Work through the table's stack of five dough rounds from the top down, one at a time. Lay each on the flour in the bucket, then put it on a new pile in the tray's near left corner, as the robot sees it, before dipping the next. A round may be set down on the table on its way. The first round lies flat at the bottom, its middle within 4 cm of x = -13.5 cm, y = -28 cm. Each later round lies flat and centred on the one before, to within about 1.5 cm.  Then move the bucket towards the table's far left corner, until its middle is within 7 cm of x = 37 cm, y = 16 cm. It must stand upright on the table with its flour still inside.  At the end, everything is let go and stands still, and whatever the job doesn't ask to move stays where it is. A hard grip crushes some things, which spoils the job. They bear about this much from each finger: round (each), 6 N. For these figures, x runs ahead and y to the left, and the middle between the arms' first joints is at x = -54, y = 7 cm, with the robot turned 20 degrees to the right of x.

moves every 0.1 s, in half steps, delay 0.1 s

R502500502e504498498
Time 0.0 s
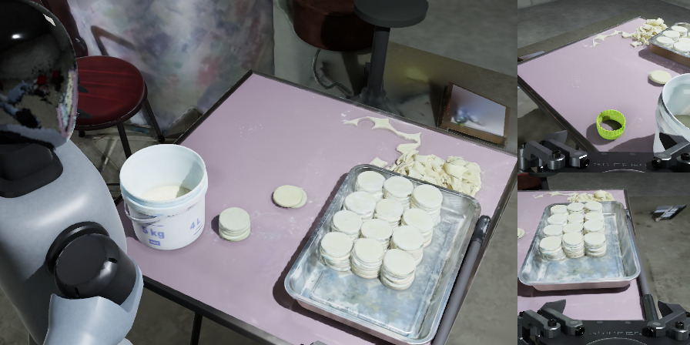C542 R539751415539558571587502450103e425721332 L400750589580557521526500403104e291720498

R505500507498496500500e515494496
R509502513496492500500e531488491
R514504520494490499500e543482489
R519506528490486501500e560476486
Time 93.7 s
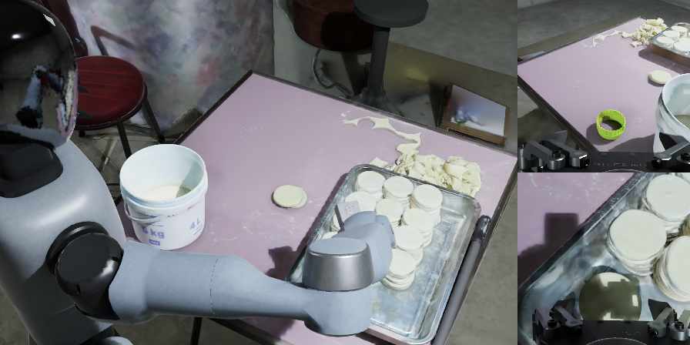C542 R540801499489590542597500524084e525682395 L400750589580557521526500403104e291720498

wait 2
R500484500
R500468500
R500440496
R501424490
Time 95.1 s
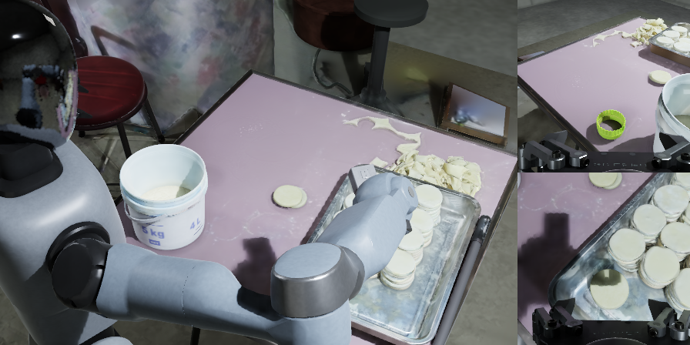C542 R542766487489590543597501524084e515668378 L400750589580557521526500403104e291720498

R500502496
hold
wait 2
L515500490502508502500e499494514
L551504457507530509500e499480548
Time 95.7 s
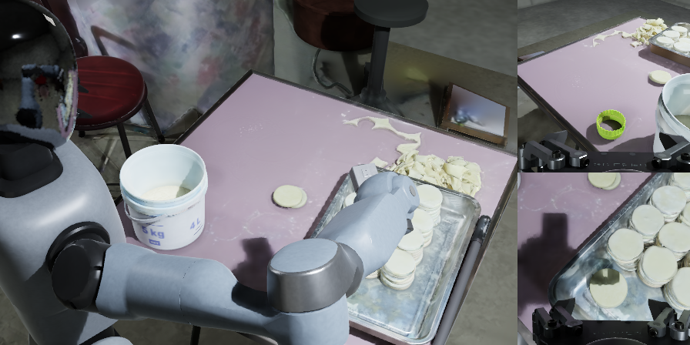C542 R543766486489590542597500524084e514666378 L400750589580557521526500403104e291720498

L590514411512560515500e500462593
L607526367514582522500e511448626
L590542337513594526500e527444642
L559552325513598526500e543448641
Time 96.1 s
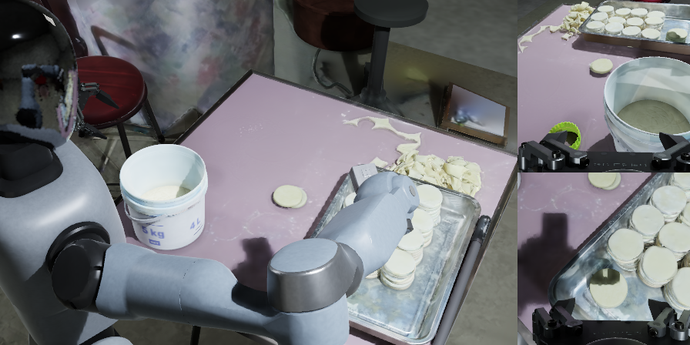C542 R543766486489590542597500524084e514666378 L418753568574566490478509403104e292712519

L525554340509592525500e551456626
L501546373506574521500e551466602
L492528423505544513500e534480558
L493512469502518504500e512492519
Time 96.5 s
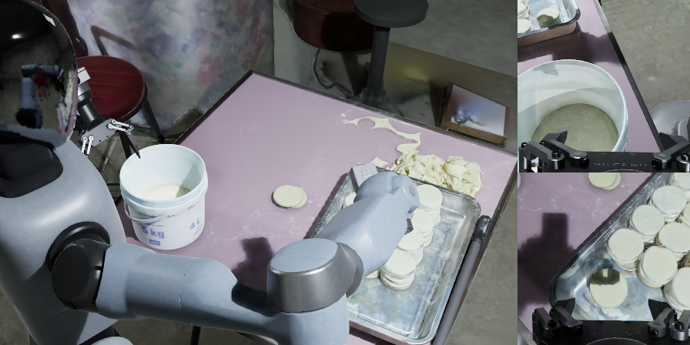C542 R543766486489590542597500524084e514666378 L423763539547578458427508432104e301704542

L497502492
hold
hold
hold
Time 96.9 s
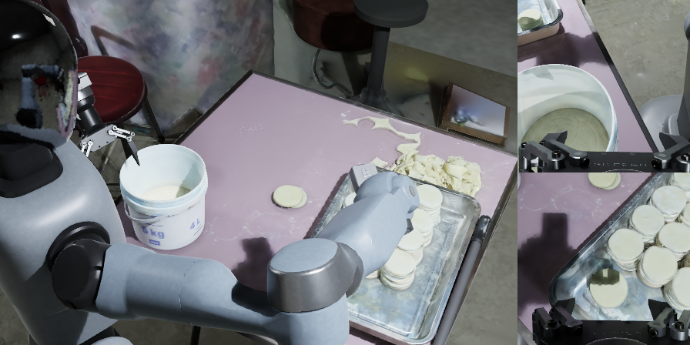C542 R543766486489590542597500524084e514666378 L423764537544579456423507436104e303703545

L511522489e509496511
L531560469e521490530
L533566457e526490535
L511534469e514494520
L501508492
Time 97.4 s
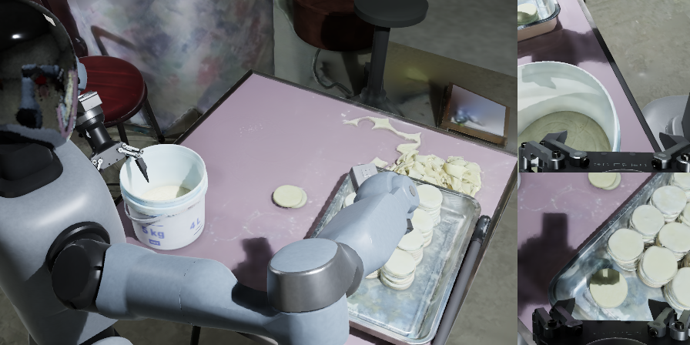C542 R543766486489590542597500524084e514666378 L427773532544579456423507436104e306702549

hold
hold
hold
L502500500500500500460
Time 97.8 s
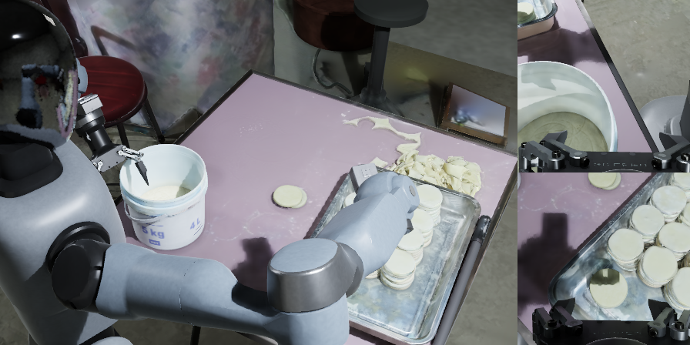C542 R543766486489590542597500524084e514666378 L427774531543579456423507436104e306701549

L502500500500500500460
L500500500500500500460
L500500500500498500460
L500500500500498500460
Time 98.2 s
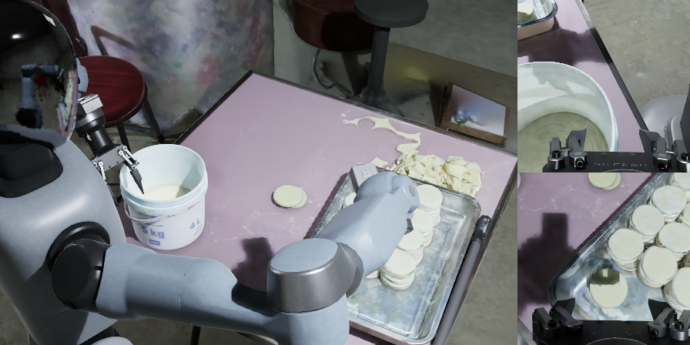C542 R543766486489590542597500524084e514666378 L428774531544579456423507436056e306701549

L500500498500500500460
L500500498500500500466
L500500500500500500479
L500500500500500500494
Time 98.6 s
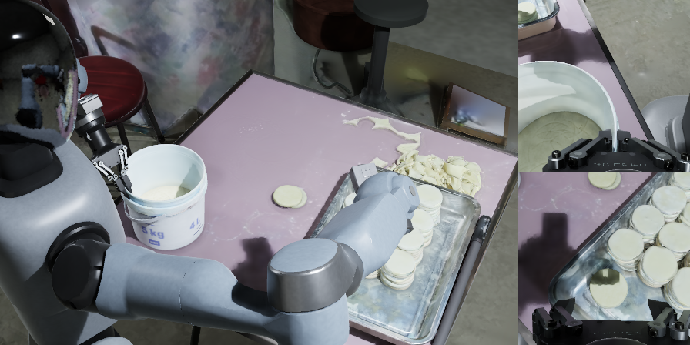C542 R543766486489590542597500524084e514666378 L428774532544579456424507436005e306701549

hold
hold
hold
L500492500
L500482500502500498497
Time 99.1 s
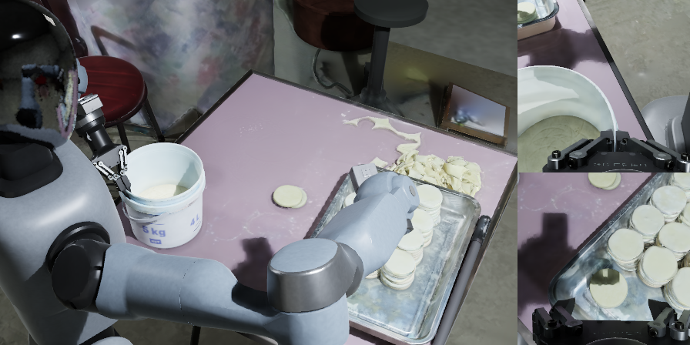C542 R543766486489590542597500524084e514666378 L428774531544579456424507436003e306701549

L502464500505500494497
L504448500505500492497
L506438499505502494497
L508434501505502494497
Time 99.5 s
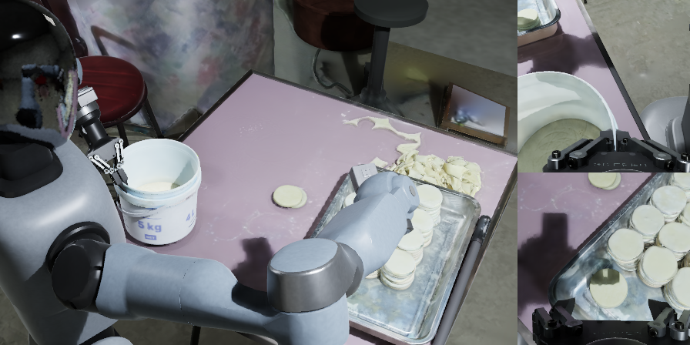C542 R543766486489590542597500524084e514666378 L427769531545579457424509436004e304703546

L508444503
L506454503
L504472502
L506488503
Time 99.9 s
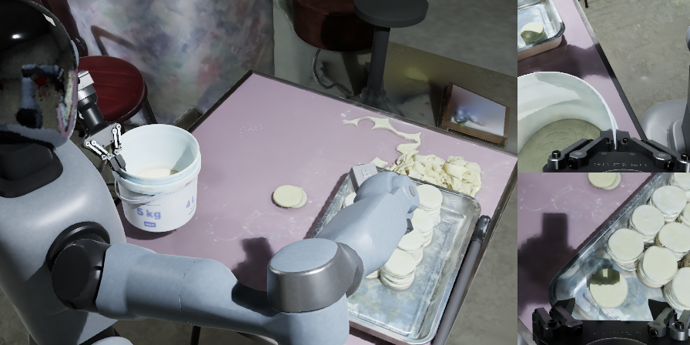C542 R543766486489590542597500524084e514666378 L427758531546579458423511437004e304704546

L504494500
L504494500
L504494502
L504494502
L502496500
hold
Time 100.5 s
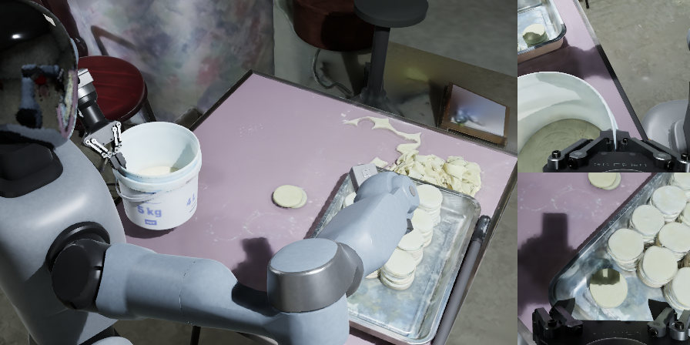C542 R543766486489590542597500524084e514666378 L427757531546579459423511437004e304704546

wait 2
L503500506e502500502
L510500523500496500496e507496511
L519500546500492502496e516492522
L529502571500490502496e525488533
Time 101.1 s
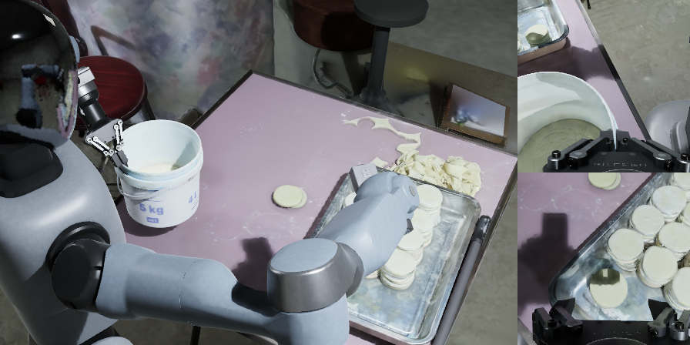C542 R543766486489590542597500524084e514666378 L429756534546579459424511436004e305704548

L538500593500486502496e534486542
L549500610500484502496e543484549
L557500625500482502496e552484556
L564500636500480500496e560484557
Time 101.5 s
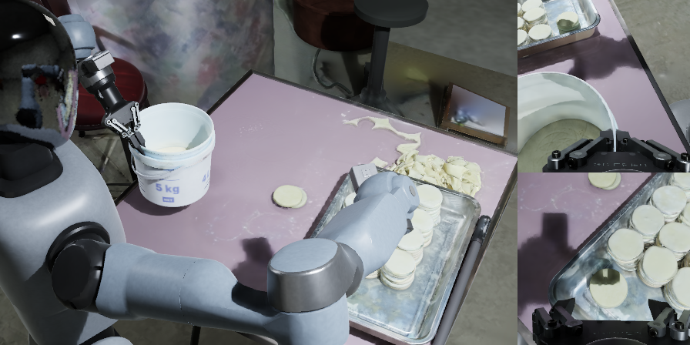C542 R543766486489590542597500524084e514666378 L436756549548579462429510431004e312701556

L573502645500476500496e570484560
L579500649502476502496e580484561
L584500652502476502496e590486560
L591500650502476500496e595488554
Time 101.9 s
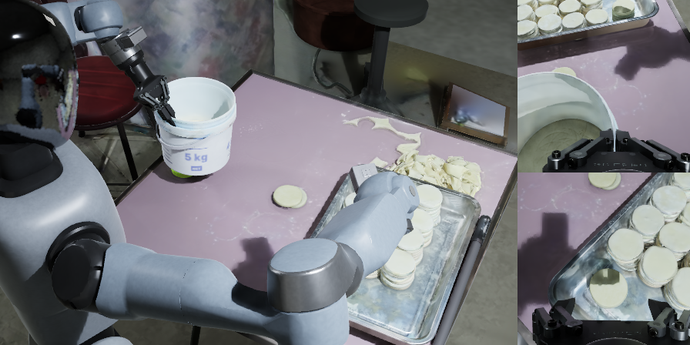C542 R543766486489590542597500524084e514666378 L453757579553580470440510421004e329698569

L593500647500474498496e600492547
L592500639500474498496e602494541
L590502632502474500496e605496535
L590504622502474500496e606500527
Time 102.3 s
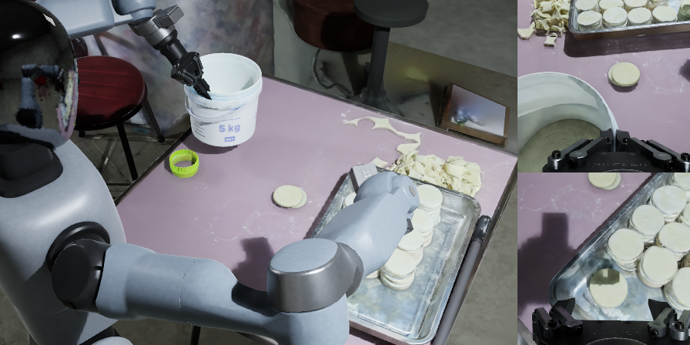C542 R543766486489590542597500524084e514666378 L473757606557580480454511412004e349696579

L587504610500476498497e603502519
L580504597500478498496e597504512
L571506586500478498496e590506506
L564506575500480498496e582506501
